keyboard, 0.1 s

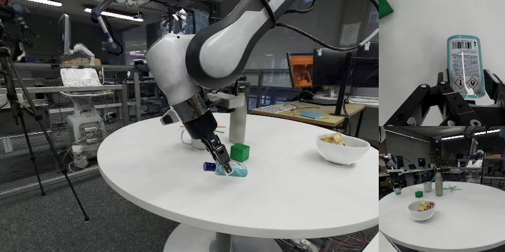R 93 242 487, 47 87 11, 25 -2 -97, 48. Camera 305, 0 26 97, 100 -1 0

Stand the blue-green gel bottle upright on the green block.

> d3 r6 w9 k1 j4 x40
